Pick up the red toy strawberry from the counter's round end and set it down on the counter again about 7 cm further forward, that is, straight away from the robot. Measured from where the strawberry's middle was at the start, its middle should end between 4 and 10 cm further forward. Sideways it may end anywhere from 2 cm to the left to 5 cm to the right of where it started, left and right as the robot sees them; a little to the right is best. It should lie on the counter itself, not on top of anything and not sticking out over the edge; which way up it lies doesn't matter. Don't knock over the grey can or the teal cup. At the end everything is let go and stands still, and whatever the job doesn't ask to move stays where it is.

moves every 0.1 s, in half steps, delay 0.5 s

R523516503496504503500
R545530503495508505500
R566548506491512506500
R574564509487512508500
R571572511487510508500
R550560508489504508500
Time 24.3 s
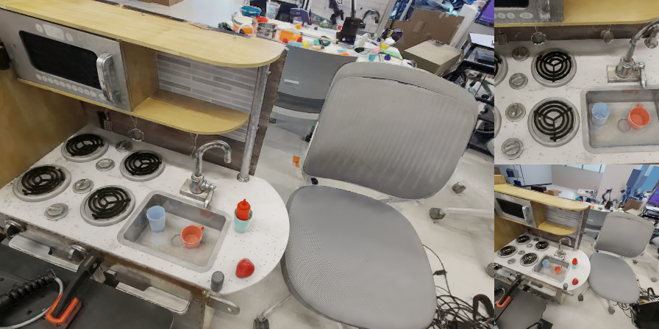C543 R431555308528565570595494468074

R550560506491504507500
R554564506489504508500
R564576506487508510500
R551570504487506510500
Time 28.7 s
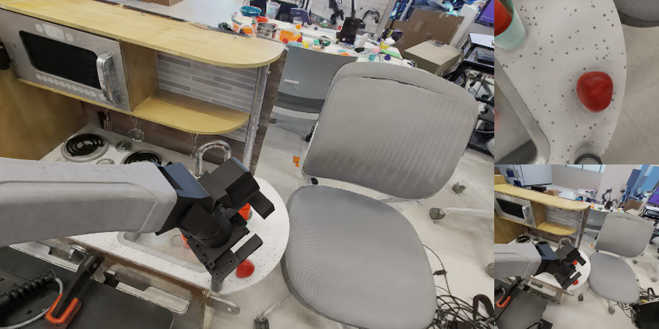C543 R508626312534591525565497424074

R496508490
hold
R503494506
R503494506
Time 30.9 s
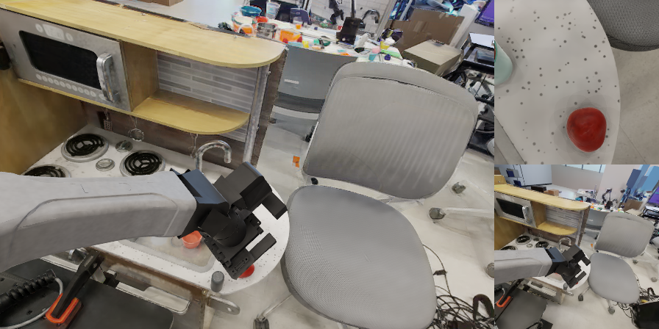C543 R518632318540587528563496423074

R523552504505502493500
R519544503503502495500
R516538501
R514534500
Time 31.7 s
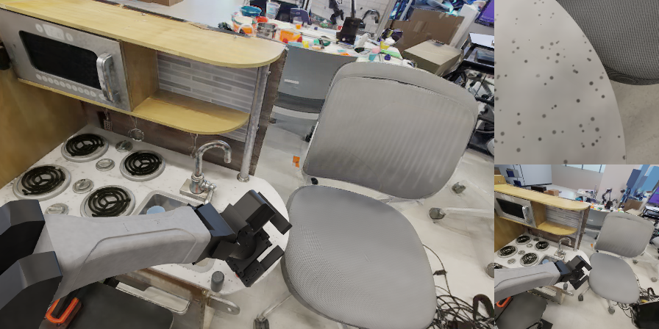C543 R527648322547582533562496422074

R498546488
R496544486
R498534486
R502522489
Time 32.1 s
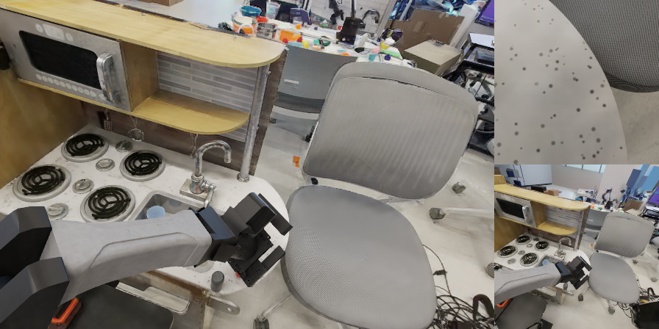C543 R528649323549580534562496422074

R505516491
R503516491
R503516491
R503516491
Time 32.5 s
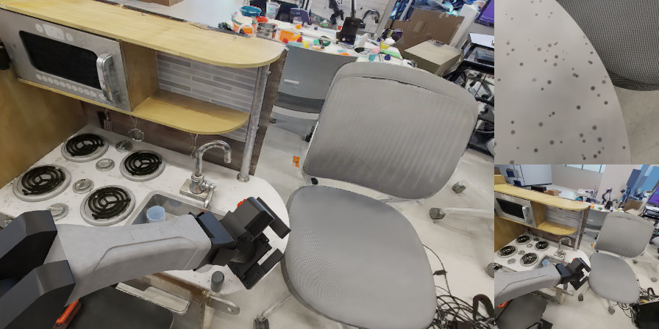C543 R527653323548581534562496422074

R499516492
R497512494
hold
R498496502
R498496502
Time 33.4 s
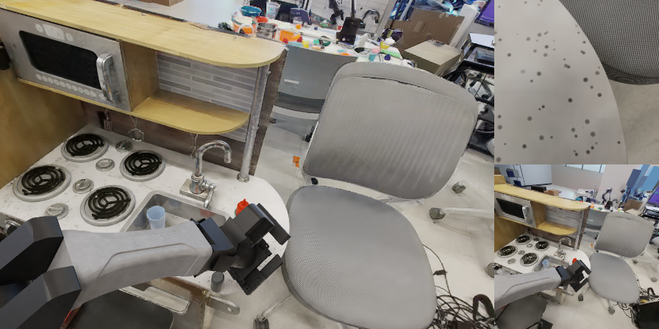C543 R528655321548581533561496421074

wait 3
R498498502500500500493
R500498500500500500493
R500498500500500500487
R500498500500500500487
R500498500500500500487
R500498500500500500487
R500498500500500500487
R500496500500500500487
R500496500500500500493
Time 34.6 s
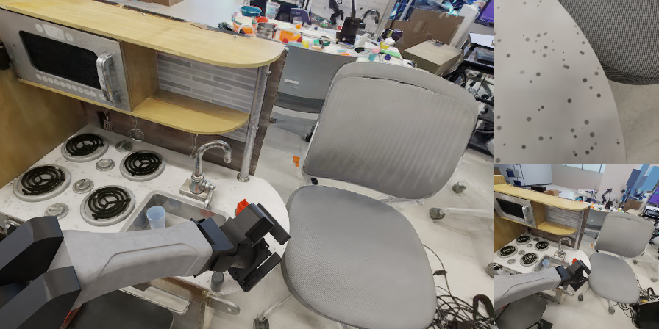C543 R528655321548581533561496421047

R500498500500500500487
R500498500500500500487
R500498500500500500493
R500498500500500500487
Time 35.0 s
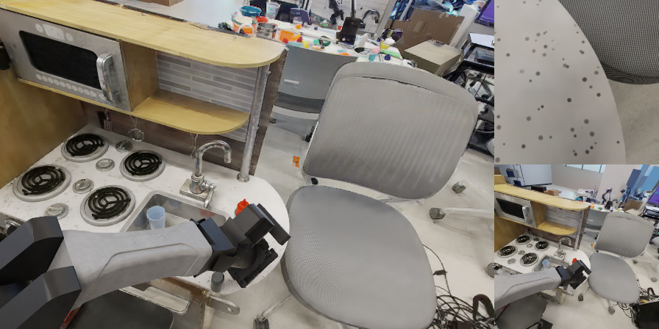C543 R528655321548581533561496421037

R500496500500500500493
R500496500500500500493
R500498500500500500493
hold
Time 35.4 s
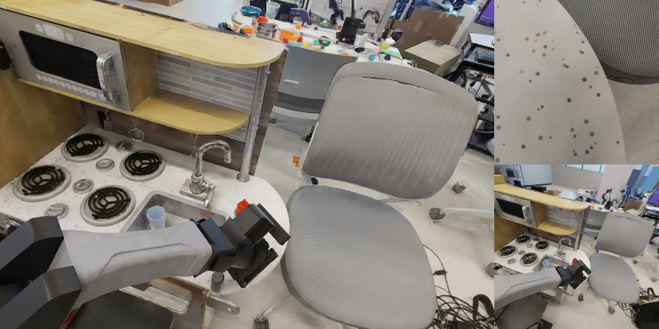C543 R528655321548581533561496421034

hold
hold
R503486506502498500490
R504474510
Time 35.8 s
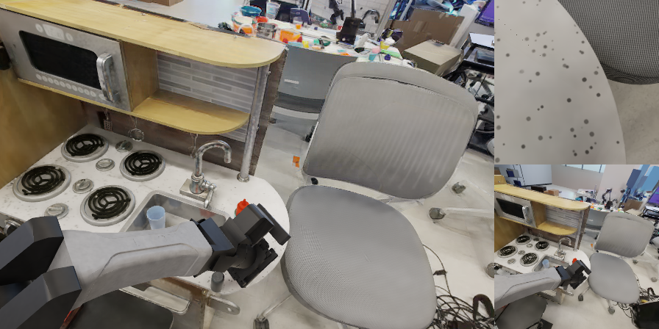C543 R528655321548581533561496421034

R512456526512492488490
R523438543523484476490
R536438563531480467490
R553438583536476460490
R555444580535478462490
R543468566529480467490
R531494554524482472490
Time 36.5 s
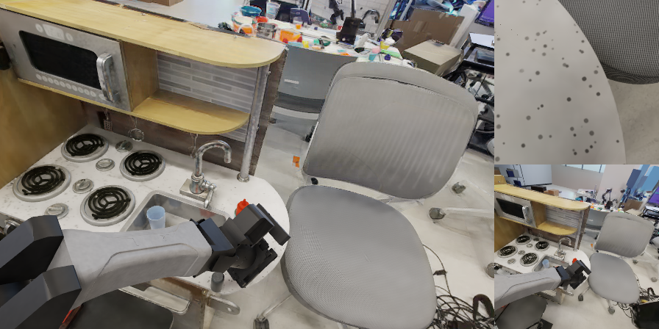C543 R527655321549581534561496421034

R521516545521482477490
R512534535515484481490
R504546528510486486490
R501538522509488491490
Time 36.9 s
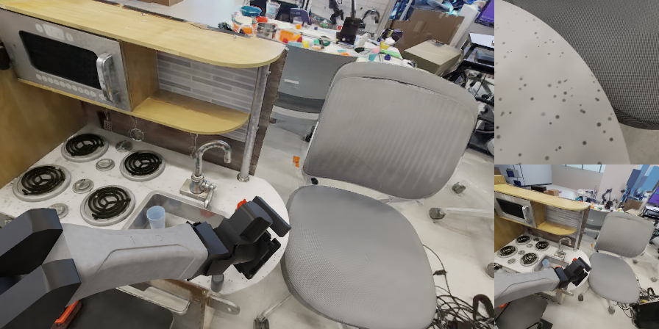C543 R534648329557566549567497426034

R503530520507490491490
R505522519505490491490
R507522519505492493490
R505526517503492493490
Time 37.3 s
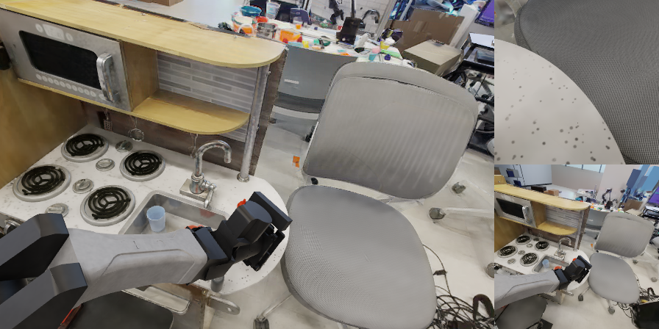C543 R536650333560558555569497428034

R498530512501492496490
R493534507500492498490
R491532507500492500490
R491528507500494500490
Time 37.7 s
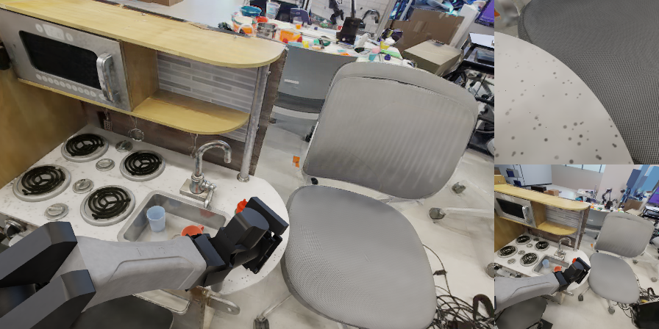C543 R537652334560555557570497429034

R493526507500494498490
R493528505500494498490
R493526505
R493518505
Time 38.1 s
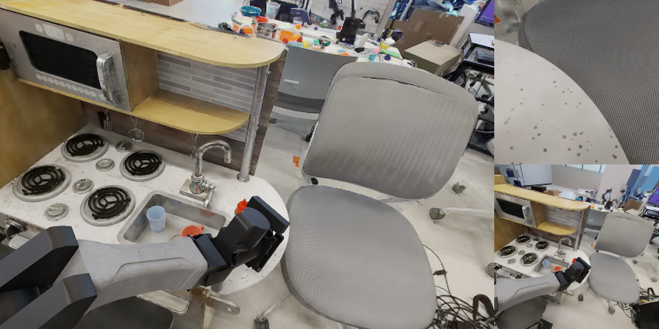C543 R538652335561554558571497429034

R494510503
R494510501
R494510499
R493512497
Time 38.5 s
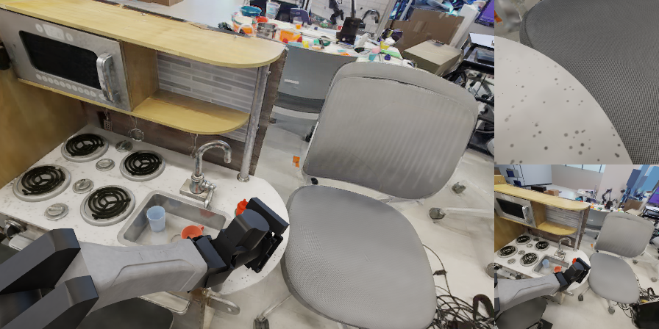C543 R538654335560554559572496430034

R493510497
R493510497
R493510497
R495510497
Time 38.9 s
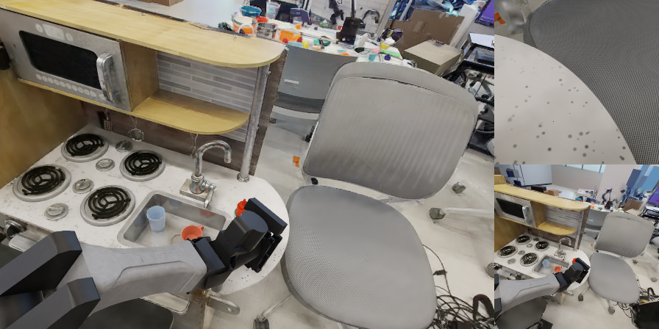C543 R538654336560553560572496431034

R495510497
R495510497
R495510497499500504525
R495510497499500504525
R495508497499500504519
R502496498
R500500500500500500500
hold
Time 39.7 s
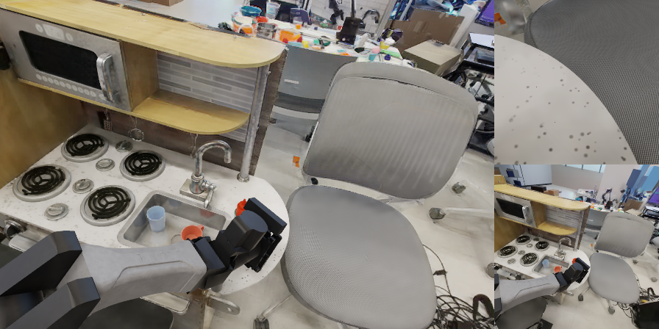C543 R538654336560553560573496431039

hold
hold
R500482498
R497462496496500503500
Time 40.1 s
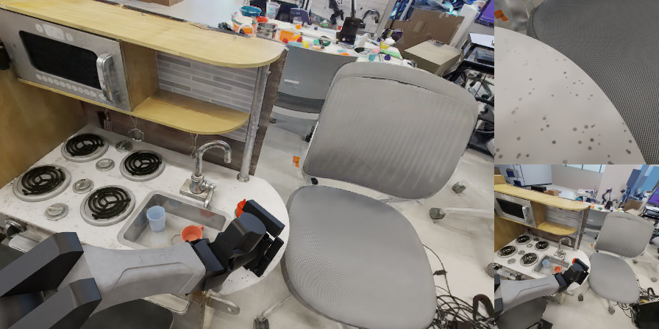C543 R537656336559553560573496432058

R480424477489500510500
R463388457482500517500
R457380446482500515500
R475376455491502506500
R495382466499502496500
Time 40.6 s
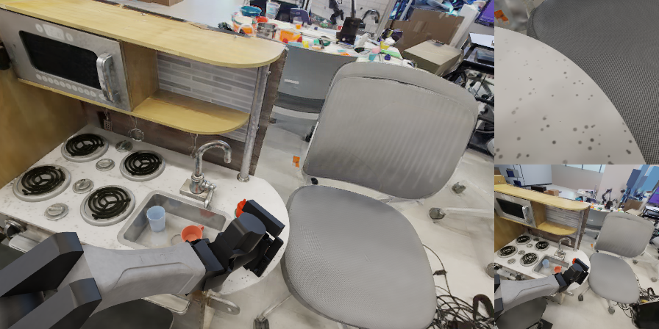C543 R537656336560553561573496432058

R504396475501502492500
R507408481501500492500
R512410486503500491500
R521410495506502489500
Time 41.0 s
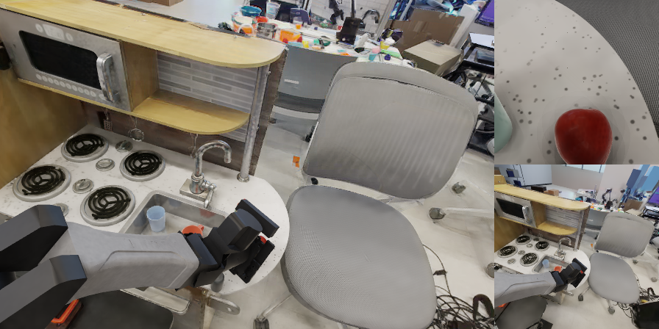C543 R526651327550568554574498433058

R526406496508502487500
R530406497508502485500
R530406495508502485500
R532404495508502485500
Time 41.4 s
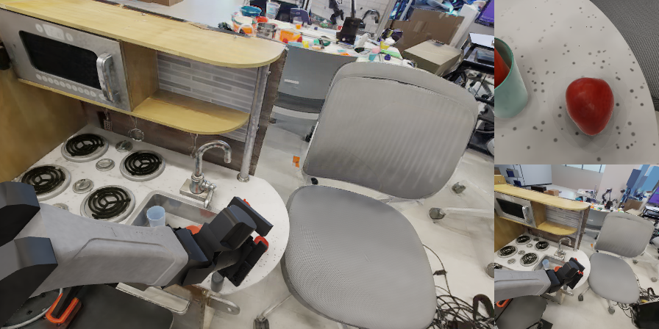C543 R520649323547572551575498434058

R532404495508502485500
R536406496508502485500
R538408498510504484500
R541410502510504484500
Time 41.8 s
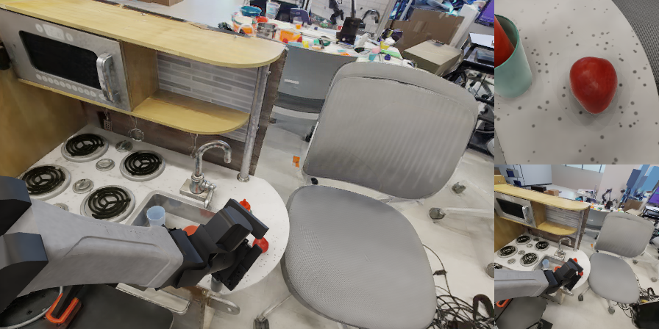C543 R517648321545574550575499434058

R539414502510504484500
R541412506509502482500
R541412506509502482500
R541416506510502484500
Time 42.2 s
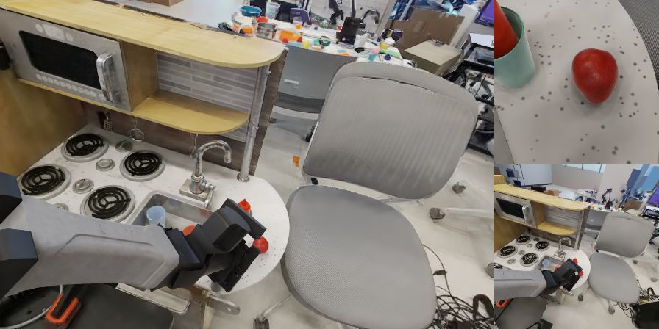C543 R516647320545575549575498434058

R533432507508502487500
R519458507507502491500
R507488507
R499506504
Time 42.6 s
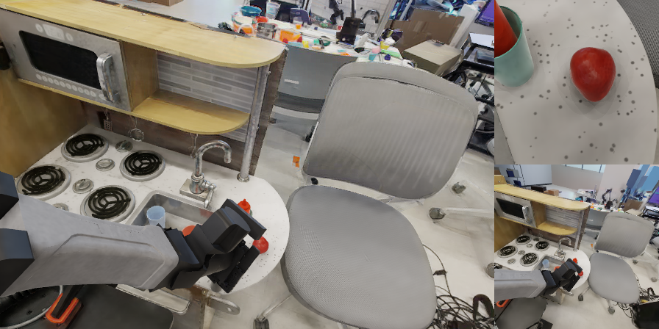C543 R518643319546573550575498434058

R494512503
R496512503
R496512501
R498512498
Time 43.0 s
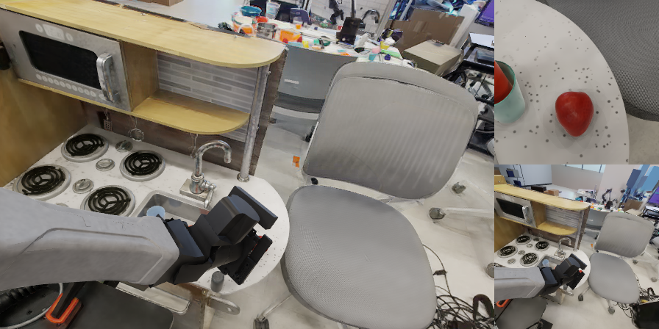C543 R522635320551569552574496433058

R496512499
R496512499
R495514497
R495514497
R495514497
R495512497
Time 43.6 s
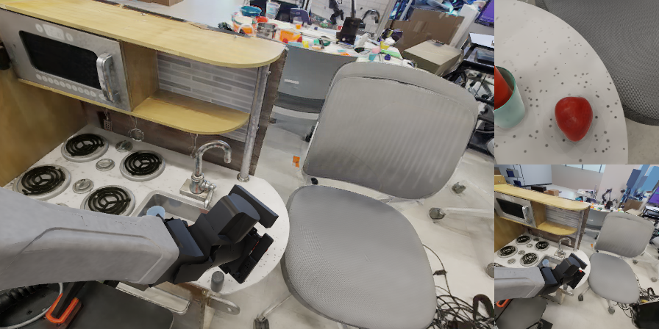C543 R522635320551568552574496433058

R495512497
R495512497
R498510498
R498508498
R498506498
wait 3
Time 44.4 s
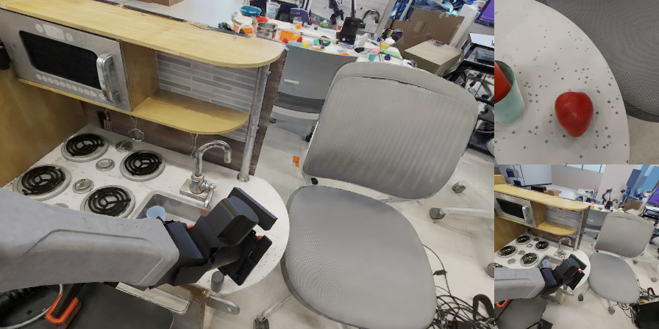C543 R522636320551569552574496433058

done
